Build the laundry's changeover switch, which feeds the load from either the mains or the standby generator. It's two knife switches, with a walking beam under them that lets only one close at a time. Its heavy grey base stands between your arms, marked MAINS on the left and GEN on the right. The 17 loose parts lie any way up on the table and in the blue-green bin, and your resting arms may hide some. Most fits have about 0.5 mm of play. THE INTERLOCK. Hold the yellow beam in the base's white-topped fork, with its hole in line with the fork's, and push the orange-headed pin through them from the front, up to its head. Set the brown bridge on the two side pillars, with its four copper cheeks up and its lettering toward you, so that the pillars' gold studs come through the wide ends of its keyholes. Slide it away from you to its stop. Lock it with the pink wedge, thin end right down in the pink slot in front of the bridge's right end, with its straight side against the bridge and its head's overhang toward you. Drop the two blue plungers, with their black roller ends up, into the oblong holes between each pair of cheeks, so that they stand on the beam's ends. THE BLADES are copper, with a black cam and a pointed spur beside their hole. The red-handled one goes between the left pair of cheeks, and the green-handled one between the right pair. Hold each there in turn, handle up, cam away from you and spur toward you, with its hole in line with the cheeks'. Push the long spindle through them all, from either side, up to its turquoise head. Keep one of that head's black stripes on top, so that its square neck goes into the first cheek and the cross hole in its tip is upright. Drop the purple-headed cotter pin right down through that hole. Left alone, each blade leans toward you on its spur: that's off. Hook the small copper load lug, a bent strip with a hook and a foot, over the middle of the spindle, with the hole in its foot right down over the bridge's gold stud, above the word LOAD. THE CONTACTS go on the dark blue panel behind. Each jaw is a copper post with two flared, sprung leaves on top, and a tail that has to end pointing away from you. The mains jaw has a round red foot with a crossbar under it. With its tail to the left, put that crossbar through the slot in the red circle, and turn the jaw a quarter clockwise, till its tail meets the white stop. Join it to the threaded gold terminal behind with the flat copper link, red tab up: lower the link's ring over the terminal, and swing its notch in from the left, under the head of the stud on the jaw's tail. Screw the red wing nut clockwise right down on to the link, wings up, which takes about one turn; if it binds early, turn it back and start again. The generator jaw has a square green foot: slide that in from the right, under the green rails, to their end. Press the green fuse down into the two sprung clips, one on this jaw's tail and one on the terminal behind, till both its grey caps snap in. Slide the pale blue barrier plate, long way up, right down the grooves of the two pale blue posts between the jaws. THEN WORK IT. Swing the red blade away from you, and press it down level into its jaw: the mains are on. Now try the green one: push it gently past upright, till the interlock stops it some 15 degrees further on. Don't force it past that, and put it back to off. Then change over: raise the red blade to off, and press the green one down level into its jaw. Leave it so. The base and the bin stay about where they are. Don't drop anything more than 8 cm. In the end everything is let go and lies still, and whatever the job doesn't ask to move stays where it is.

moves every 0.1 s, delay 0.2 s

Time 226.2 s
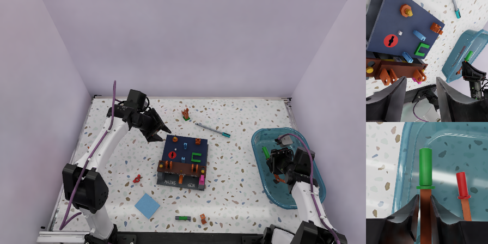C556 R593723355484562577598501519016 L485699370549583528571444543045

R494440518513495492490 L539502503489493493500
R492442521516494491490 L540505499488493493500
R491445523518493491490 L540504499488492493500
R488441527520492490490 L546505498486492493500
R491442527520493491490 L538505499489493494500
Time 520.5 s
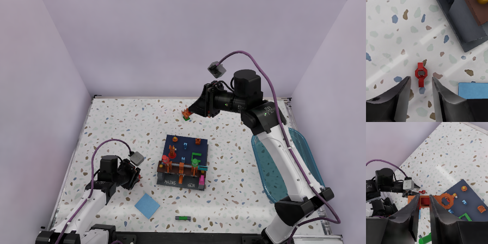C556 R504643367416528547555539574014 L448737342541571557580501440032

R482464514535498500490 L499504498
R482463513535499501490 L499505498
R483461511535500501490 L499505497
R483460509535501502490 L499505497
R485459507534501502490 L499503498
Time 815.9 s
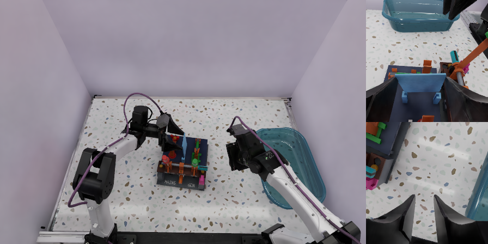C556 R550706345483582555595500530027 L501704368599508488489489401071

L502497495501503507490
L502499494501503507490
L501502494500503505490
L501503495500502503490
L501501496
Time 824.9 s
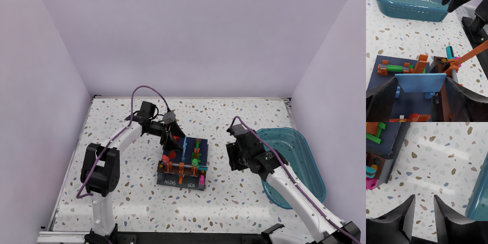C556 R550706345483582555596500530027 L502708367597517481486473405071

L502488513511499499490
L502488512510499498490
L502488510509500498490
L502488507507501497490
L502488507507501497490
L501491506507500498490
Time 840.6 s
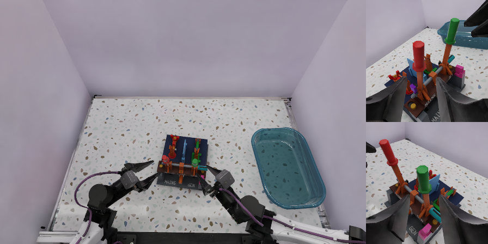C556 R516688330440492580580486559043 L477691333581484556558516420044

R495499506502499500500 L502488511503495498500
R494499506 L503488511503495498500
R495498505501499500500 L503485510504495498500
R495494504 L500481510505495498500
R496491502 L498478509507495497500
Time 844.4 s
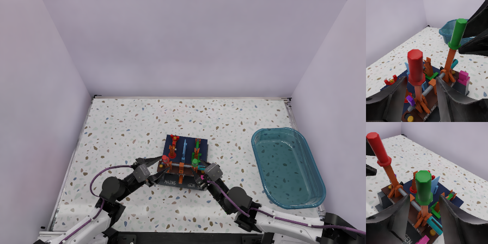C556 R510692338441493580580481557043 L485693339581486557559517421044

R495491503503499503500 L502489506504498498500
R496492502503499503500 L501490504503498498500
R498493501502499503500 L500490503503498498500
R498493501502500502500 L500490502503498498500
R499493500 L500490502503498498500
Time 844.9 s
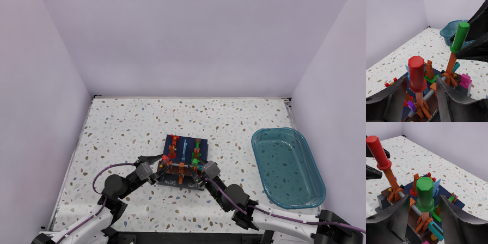C556 R509691339440492580579481558043 L486692340580485558559517421044

R499493500 L500491502503499498500
R499494500 L500491502503499498500
R499495501 L499493501502499498500
R499497500 L499497501
hold
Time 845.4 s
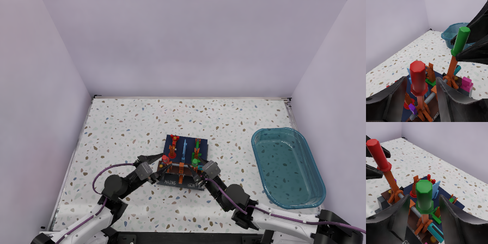C556 R509690339440490580580481557043 L486690341579482558561518423044

hold
L501502500
L501503500
L501503500
hold
hold
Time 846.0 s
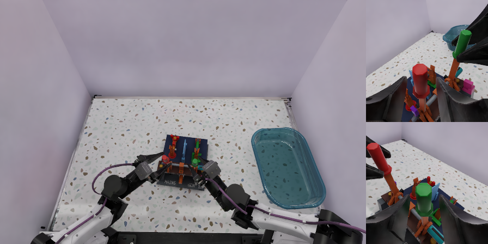C556 R509689339440490580580481557043 L486689341579482559561518423044

hold
R500501500500500500460 L500501499500500500460
R500501500500500500460 L500501500500500500460
R500501500500500500469 L500501500500500500468
R501501501500500500483 L500501499500500500483
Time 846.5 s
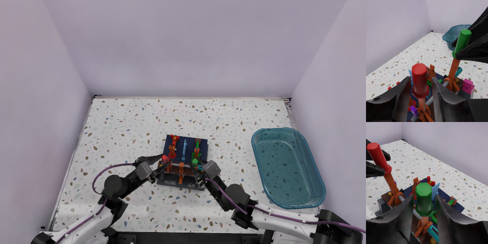C556 R509689339440490579580481558018 L486689341579482559561518423017

R501501501500500500483 L500501499500501501483
R501501500500500500483 L500501499500501501483
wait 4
L502506503492501502490
L503512507485502504490
L504509514479501504490
L503506519474501503490
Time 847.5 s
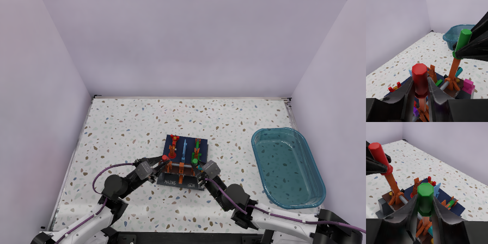C556 R509689339440490579579481558018 L487689342579484559561517423018

L503506522470501503490
L503507524469501503490
L502508523469500503490
L502509522469500503490
L502511521470500502490
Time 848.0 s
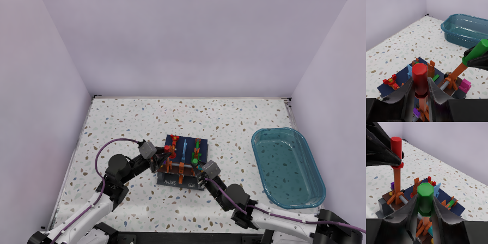C556 R509689339440490579579481558018 L488689351580505560560498420018

L501511521470500502490
L501513520470500502490
L501514519470500502490
L501515518470500502490
L500516516470499502490
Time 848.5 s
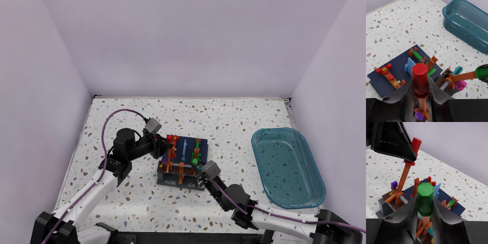C556 R509689339440489579579481558018 L489692361579528555561474425018

L500517515470499503490
L500518514470499503490
L500519512470500502490
L499520510470500502490
L499520508470500502490
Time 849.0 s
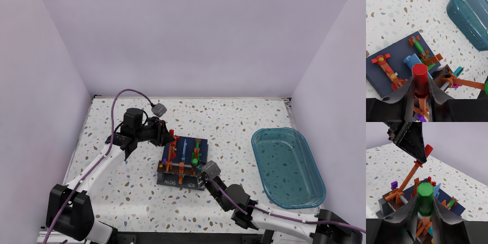C556 R509689339440489579579481558018 L491698369576549542564454438018

L499521507469499502490
L498522506470499502490
L498521506470499502490
L498520503473499501490
L498519502476499501490
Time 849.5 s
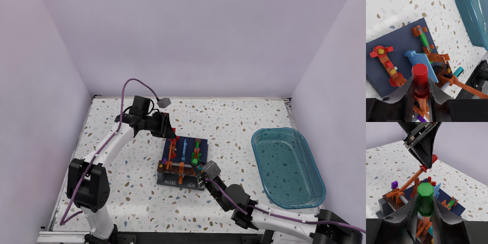C556 R509689339440489579579481558018 L491706375573564524567440456018

L497516500479499500490
L498514499481499500490
L497514498481499500490
L497514497481499500490
L497514497481499501490
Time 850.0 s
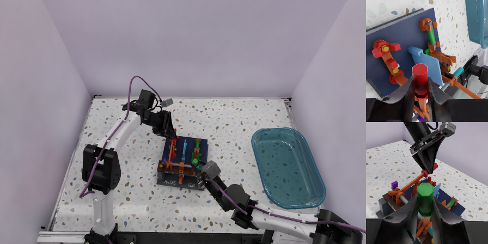C556 R509689339440489579579481558018 L492713377571570509569434471018

L497514496480499501490
L497514495480499501490
L497513495481499500490
L497510494484498500490
L497508495487498499490
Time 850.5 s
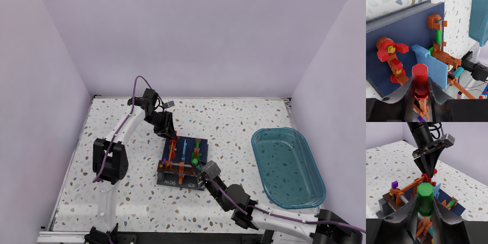C556 R509689339440489579579481558018 L492718378569573495571432483018

L497507496489498499490
L498509496490499499490
L498510497489499499490
L498511498490499499490
L498510498491499499490
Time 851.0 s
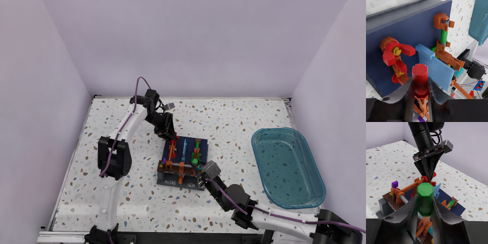C556 R509689339440489579579481558018 L492721377568572490572431489018

L498507498493499499490
L498507498494498499490
L498507498494498499490
L498507498495498499490
L498507498495498499490
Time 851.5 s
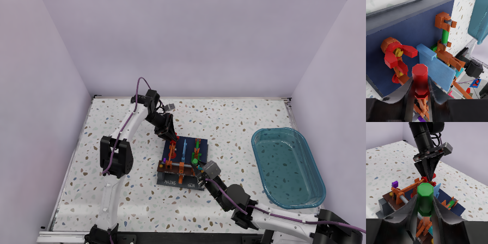C556 R509689339440489579579481558018 L492721377568572488571431491018

L498507498495498499490
L498507498495498500490
L498507498495499500490
L499506498496499501490
L499506498497499502490
L499506498497499503490
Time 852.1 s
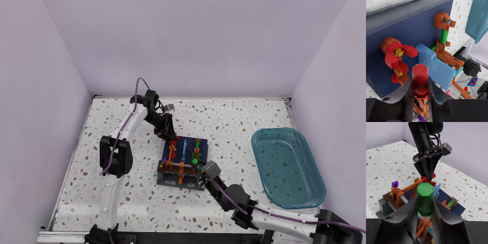C556 R509689339440489579579481558018 L491721377571570486569428492018

L499506498497499503490
R499506502495499498490 L499504499499500503490
R497511504491499497490 L500501500501500502490
R496509507486498498490
R496507511483498498490
R497506513481498499490
R497505514481498500490
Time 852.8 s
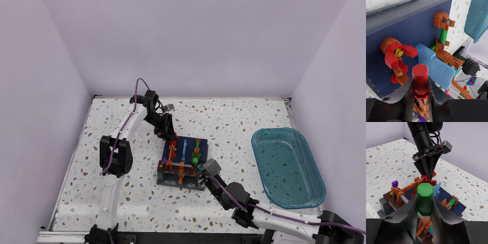C556 R509689341440494580580486559018 L491721377571569486569428493018

R497505513480497501490
R497505513480497501490
R497505513480497501490
R497505512481497501490
R496505508486497501490
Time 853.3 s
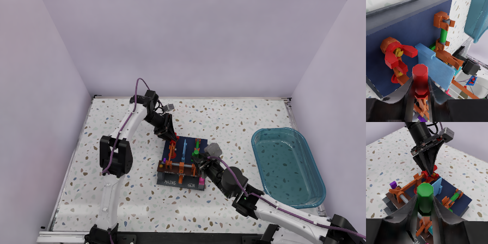C556 R510689347440509580580500560018 L491721377571569486569428493018

R497504506489498501490
R497503506492498500490
R497502507492499500490
R497502508492499500490
R498501509493500500490
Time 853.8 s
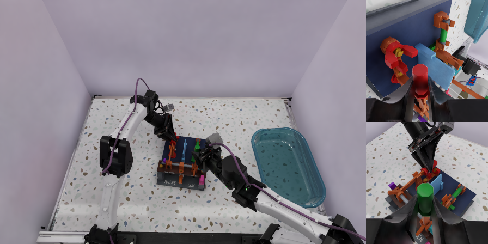C556 R510690350440517578580509559018 L491721377571569486569428493018

R498500508494500500490
R498500506496499500490
R498500504
R497500503
R497500503
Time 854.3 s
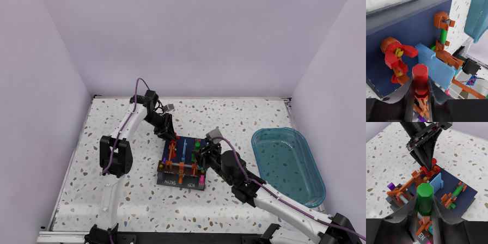C556 R511690352441520578580512558018 L491721377571569486569428493018

R497499503
R498499503
R498499502
R498499501
hold
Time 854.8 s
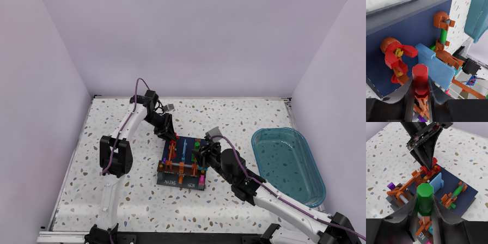C556 R510690352440522577580513559018 L491721377571569486569428493018

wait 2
R499501500498500500490
R500503500496500499490 L499502500
R500502502495500500490
R501501503494500501490
R501502503493499501490
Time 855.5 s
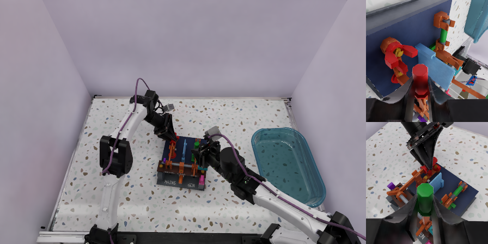C556 R510690353440524576580513558018 L491721377571569486569428493018

R501502503493499501490
R500502503492499501490
R501502503493499501490
R501502503493500501490
R501502503493500501490
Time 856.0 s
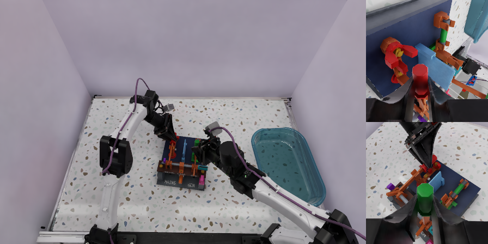C556 R510691355440530574580519557018 L491721377571569486569428493018

R501502505493500501490
R502502506493501501490
R502502505495501501490
R500500500500500500490
R500500500500500500490
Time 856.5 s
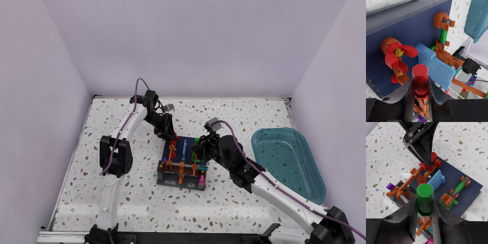C556 R511692357440535572580523556018 L491721377571569486569428493018

R501499500
R501499499
R501499498
R502498497
R502497497
R502497496
R502497496
R502497496
R502497496
R502497496
R504495497505503499490
R506493499510506498490
R507490495515506498490
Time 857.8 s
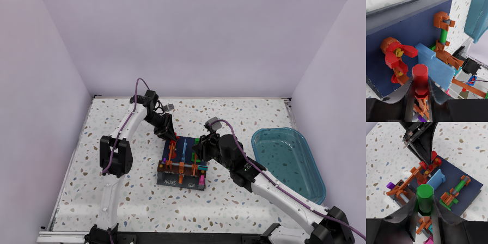C556 R511691356439535571580523556018 L491721377571569486569428493018

R505487490520506498490
R504486487523505498490
R503486486524504497490
R503485485525503497490
R503485485525503498490
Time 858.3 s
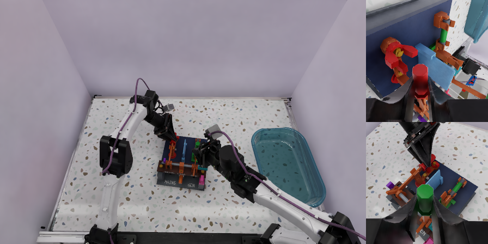C556 R511690351443524578582511556018 L491721377571569486569428493018

R503485484525503498490
R503485483525503499490
R501491481523501498490
R499497479520500497490
R500497485515500498490 L500500502504501501490
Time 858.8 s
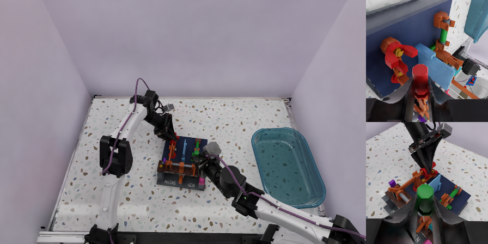C556 R510689344443507582581494558018 L491721377571569486569428493018

R501497491510500499490 L501500505507501500490
R502496495506500500490 L501496505511501499490
R502496497504500501490 L501492506515501499490
R502496497504500501490 L500488506518501499490
R502496498504500501490 L500483506520501500490
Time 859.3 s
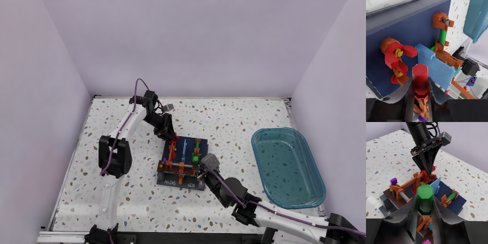C556 R509689341442501581581487558018 L491721377572568489568427492018

R502495498504501501490 L500479505522502499490
R502496499 L500475505524503499490
R502495500 L501472504526505499490
R502496501 L501469504528505499490
R502496502 L501467503531505499490
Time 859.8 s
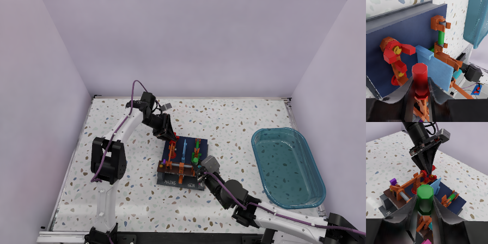C556 R509689340441498581580485558018 L491719377573568500568428486018

R502496502 L501466502534505499490
R502496502 L501463499537505499490
R502496502 L500461498539505498490
R502496502 L500461496540505499490
R502496502 L500462493539505499490
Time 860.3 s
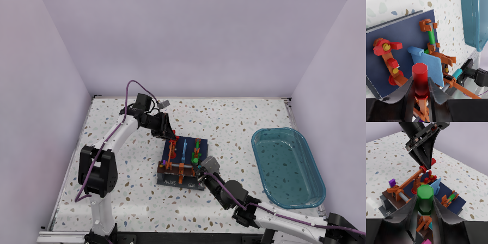C556 R509689340441498581580485558018 L491711375575563519566432467018

R502496502 L499463490539505499490
R501496502 L499465488538505499490
R501496501 L499467485538504500490
R501496501 L498468484537504500490
R501496501 L498471482537503500490
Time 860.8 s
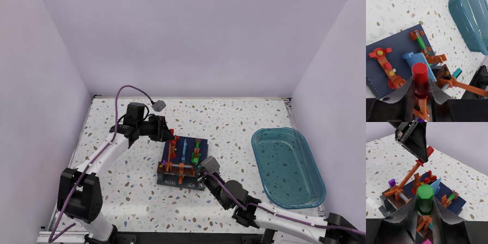C556 R509689340441498581580485558018 L490701370578549540563446444018

R501496501 L497473480536503500490
R501496501 L497475478536502501490
R501496501 L496477477535502501490
R501497501 L496479476534501501490
R500497500 L495481476534501501490
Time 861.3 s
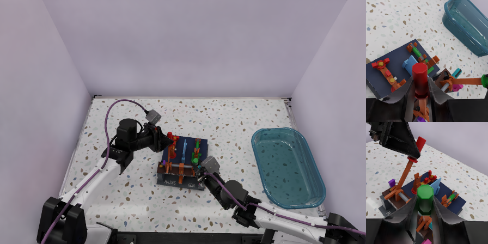C556 R509689340442498581580485558018 L489693362579527554561467428018

R500497500 L495483475534501501490
R500497501 L495485475533500500490
R501497501 L494487476532499500490
R501497501 L494488478530499500490
R500497501 L495489483525499501490
